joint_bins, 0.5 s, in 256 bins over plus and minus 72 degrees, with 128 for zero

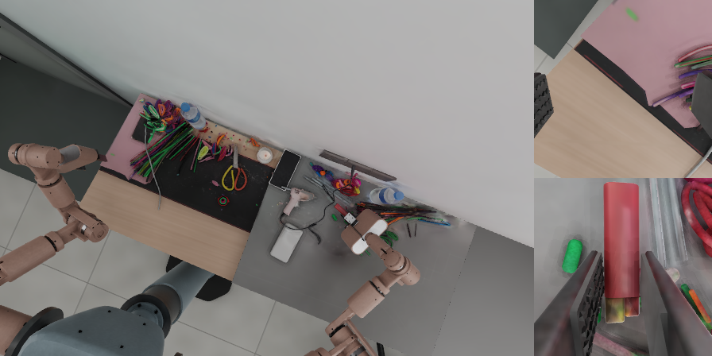R joints -49 45 88 -52 57 92 -90, 577 -578 66, 28 29 -91, 90 -40 15, 20. L joints -130 -107 85 -103 24 137 -28, 445 413 129, 5 0 -100, 65 -76 4, 82. Camera 534 -262 1249, 7 3 -100, 33 -94 0

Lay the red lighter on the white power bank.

126 125 125 117 137 141 113 49 130 119 135 128 131 124 124 187
